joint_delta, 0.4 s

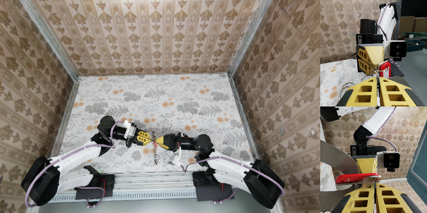R joints 42 56 10 62 -43 -83, 120 -32 264, 4 98 20, -9 -20 98, 1. L joints -41 66 28 39 68 2, 130 11 259, -26 -96 0, -96 26 -3, 2. Camera -148 -39 973, 53 -1 -85, -3 -100 -1

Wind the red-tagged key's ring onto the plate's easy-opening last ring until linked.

R500500500500500500499 L500500500500500500498
